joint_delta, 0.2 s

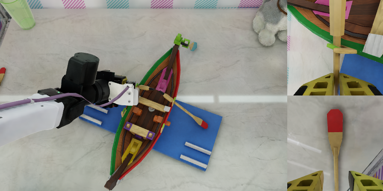R joints -26 121 91 -60 1 -52, 351 -486 42, -2 -1 -100, 43 -91 0, 29. L joints -26 97 47 9 15 73, 373 79 88, 54 -55 -63, -74 4 -67, 5. Camera 12 2 714, 46 3 -89, 1 -100 -2

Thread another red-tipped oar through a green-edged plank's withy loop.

R500500500500500500501 L526523468585598425495
